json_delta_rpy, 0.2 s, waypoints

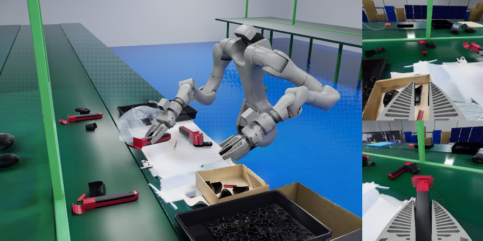R 545 72 97, 74 42 -52, 46 -89 -6, 40. L 339 459 156, 81 -11 -57, -13 -99 1, 31. Camera 982 1678 803, -33 -88 -34, -94 35 0

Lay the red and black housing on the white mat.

{"right": {"position": {"x": -33.4, "y": 22.2, "z": -2.9}, "rotation": {"roll": -1.0, "pitch": 0.4, "yaw": -0.1}, "grip": 0.07}, "left": {"position": {"x": 0.0, "y": 0.1, "z": -0.1}, "grip": 0.27}}
